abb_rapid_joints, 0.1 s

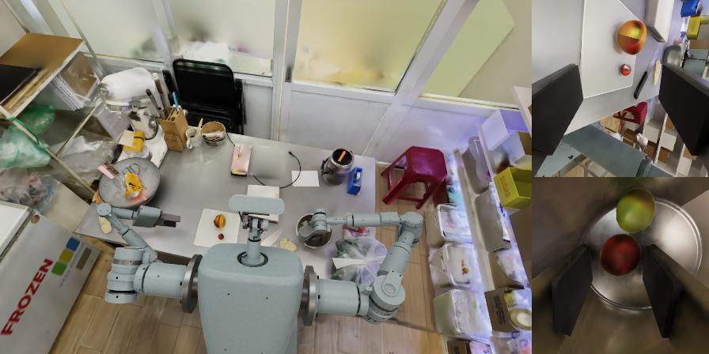R joints -149 -57 -15 120 67 -77 -128, 341 -240 23, 0 0 -100, 64 -77 -1, 40. L joints 26 80 41 107 108 143 -18, 319 411 133, 14 -83 -54, 10 -53 84, 60. Camera -134 -43 1371, 51 3 -86, 9 -100 2
T_ROB_R: MoveAbsJ [-149.4,-57.1,-14.7,120.4,66.9,-77.2,-128.4], vmax, fine, tool0;
T_ROB_R: g_MoveTo 39.5;
T_ROB_L: MoveAbsJ [26.0,79.6,40.7,106.7,107.6,143.0,-18.3], vmax, fine, tool0;
T_ROB_L: g_MoveTo 59.5;

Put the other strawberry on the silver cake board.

T_ROB_R: g_MoveTo 37.2;
